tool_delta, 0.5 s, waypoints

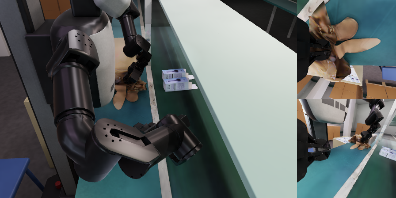R -52 649 686, -47 47 75, 41 87 -28, 3. L -145 743 1218, -51 80 32, -81 -57 11, 2. Camera 818, 0 58 81, 100 0 0

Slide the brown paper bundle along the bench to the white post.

R500500500500500500499 L485516512494498496502
